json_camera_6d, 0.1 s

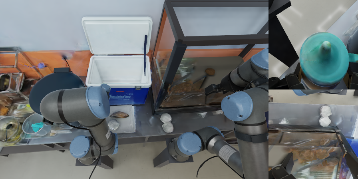R 404 20 713, -3 37 93, -99 10 -8, 87. L -330 233 1088, -44 80 41, -73 -58 35, 65. Camera 1234, 2 -54 -84
{"right": {"position": [0.404, 0.020, 0.713], "rotation": [0.122, 0.922, -0.368, -0.992, 0.101, -0.077], "gripper": 0.087}, "left": {"position": [-0.330, 0.233, 1.088], "rotation": [-0.523, 0.144, -0.840, -0.730, -0.584, 0.354], "gripper": 0.065}}

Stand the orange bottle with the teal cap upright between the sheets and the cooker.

{"right": {"position": [0.404, 0.020, 0.713], "rotation": [0.121, 0.922, -0.368, -0.992, 0.100, -0.077], "gripper": 0.087}, "left": {"position": [-0.330, 0.236, 1.091], "rotation": [-0.522, 0.142, -0.841, -0.732, -0.581, 0.356], "gripper": 0.024}}
